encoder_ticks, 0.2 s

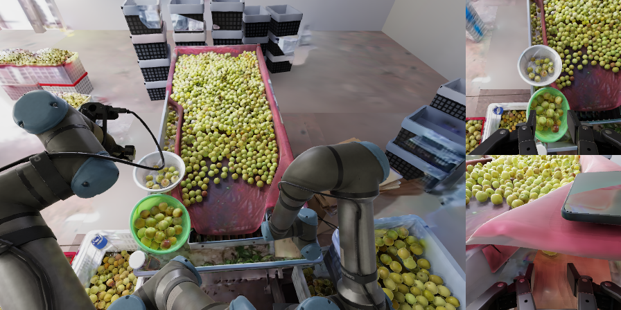R joints -79 -132 -134 -123 -93 177, 509 -276 30, 86 20 -47, 24 -97 2, 47. L joints -46 -54 -110 -86 72 40, 372 308 577, 48 -1 -88, 0 -100 1, 45. Camera -81 -9 1083, 68 -2 -73, 0 -100 2
1146,542,523,648,988,4063,47,1524,1434,800,1068,2867,2508,45

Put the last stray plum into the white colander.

1147,536,526,656,989,4062,47,1524,1434,800,1068,2867,2508,45
